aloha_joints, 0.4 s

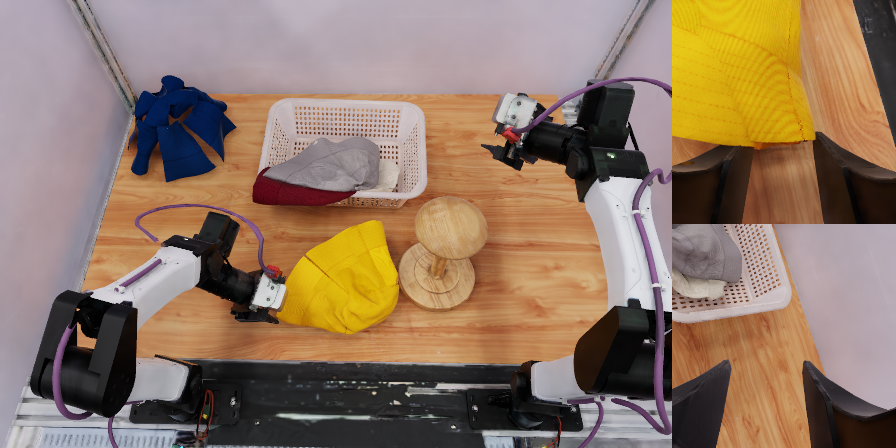R joints -6 81 78 -29 -51 -67, 404 -234 297, 60 73 -33, 73 -33 60, 54. L joints -15 76 35 -43 52 92, 169 146 51, -14 -78 -61, -96 26 -12, 43. Camera -170 13 951, 51 3 -86, 2 -100 -2
[-0.254, 1.331, 0.616, -0.759, 0.901, 1.604, 0.50, -0.097, 1.417, 1.355, -0.507, -0.897, -1.162, 0.63]

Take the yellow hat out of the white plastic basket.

[-0.283, 1.336, 0.612, -0.792, 0.862, 1.558, 0.00, -0.097, 1.417, 1.355, -0.507, -0.897, -1.162, 0.63]
